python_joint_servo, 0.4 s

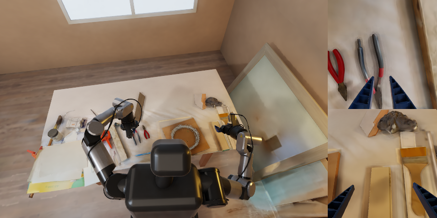R joints -7 -46 -33 -104 113 -76 73, 444 -429 79, 71 23 -67, 20 -97 -11, 101. L joints -102 59 -100 -74 -60 -79 47, 413 229 61, -20 -4 -98, -22 98 0, 25. Camera -154 -12 1177, 57 0 -82, -2 -100 -2
right.servo_j([-0.119, -0.807, -0.568, -1.807, 1.977, -1.319, 1.267])
right.gripper.move(0.101)
left.servo_j([-1.774, 1.031, -1.750, -1.297, -1.047, -1.385, 0.826])
left.gripper.move(0.025)

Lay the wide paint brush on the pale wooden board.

right.servo_j([-0.271, -0.994, -0.265, -1.640, 2.263, -1.292, 1.524])
left.gripper.move(0.026)
